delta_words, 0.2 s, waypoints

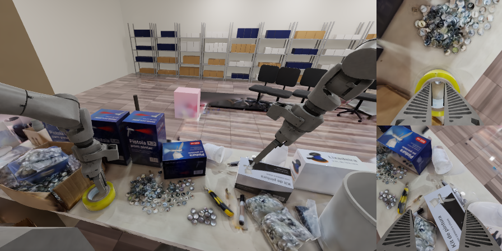R 315 412 476, -22 94 26, 76 0 65, 119. L -363 570 432, -1 100 0, 38 0 -92, 28. Base. Camera 635, 0 51 86, 100 -1 0

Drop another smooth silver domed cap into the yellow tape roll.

R right 0 tipaway 0 L right 1 tipaway 0 open 1 B499501500
